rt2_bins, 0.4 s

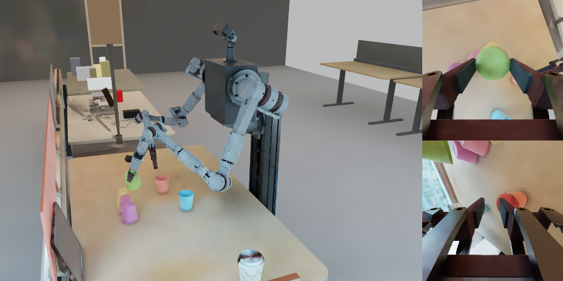R 421 -131 153, 2 71 -71, -18 -69 -70, 27. L 573 53 203, 16 -57 -81, -56 -73 40, 57. Base. Head 0 50. Camera 807 1665 956, -34 -87 -34, -93 37 0

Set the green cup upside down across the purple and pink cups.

0 118 122 117 87 129 128 163 140 133 126 160 115 115 205 128 128 128 128 128
